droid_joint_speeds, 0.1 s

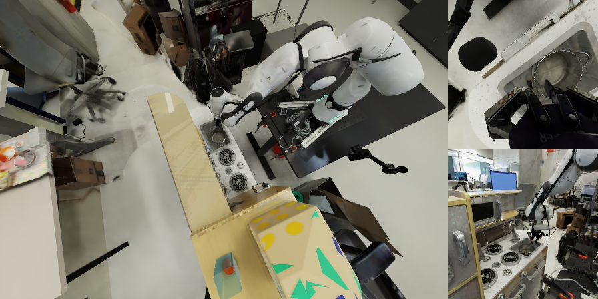R joints -14 66 -7 -83 20 148 -2, 646 -226 107, 4 6 -100, 53 85 7, 28. Camera 761 194 986, -9 -26 -96, -93 36 -1

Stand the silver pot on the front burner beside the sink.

[-0.03, 0.42, 0.02, 0.43, -0.01, -0.01, -0.14, 0.67]
